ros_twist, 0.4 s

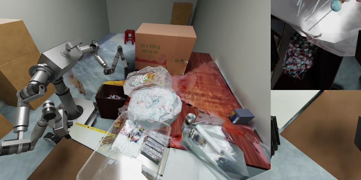R 260 -483 208, -5 5 -100, 62 -78 -7, 72. L 401 432 191, 22 2 -97, 45 -89 8, 72. Camera 814 -802 968, -18 74 -65, 97 24 1

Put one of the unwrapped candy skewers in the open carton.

right_twist: {linear: {x: 0.001, y: 0.006, z: 0.001}, angular: {x: 0.00, y: 0.00, z: 0.00}}
right_gripper: {position: 0.072}
left_twist: {linear: {x: 0.139, y: -0.030, z: -0.072}, angular: {x: 0.31, y: 0.08, z: -1.38}}
left_gripper: {position: 0.072}
